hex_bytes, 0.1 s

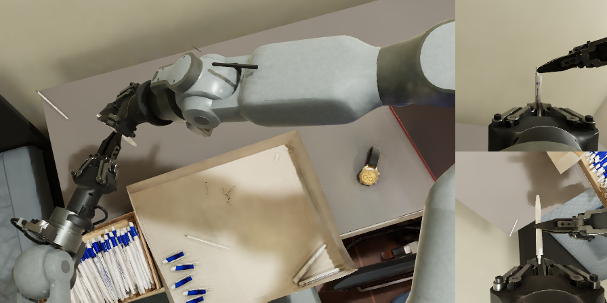R -227 973 333, -66 74 14, -30 -9 -95, 12. L -208 1026 318, 37 5 93, 81 -50 -30, 9. Camera 1248, 0 96 26, 100 0 0

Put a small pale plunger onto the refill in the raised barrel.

7E57FC7927FE80B800DAF800800800800800800FFF
